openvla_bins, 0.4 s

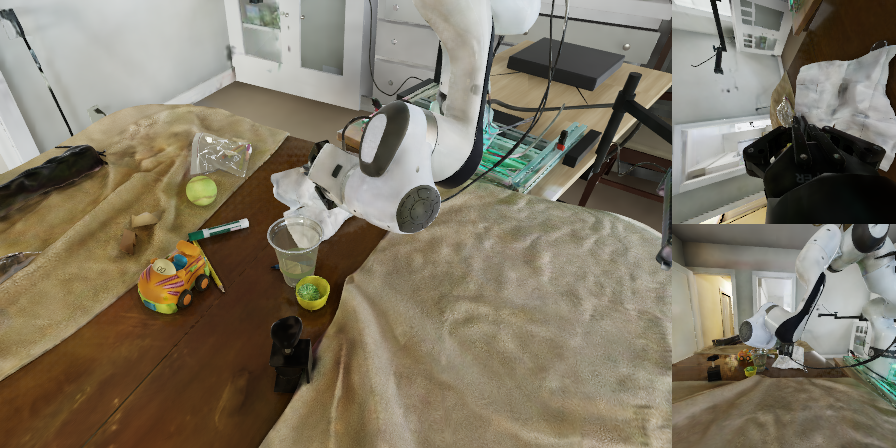R -50 -107 880, -47 -26 85, 18 91 37, 8. Camera 605, 1 -77 -64

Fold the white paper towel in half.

128 142 116 140 110 123 0
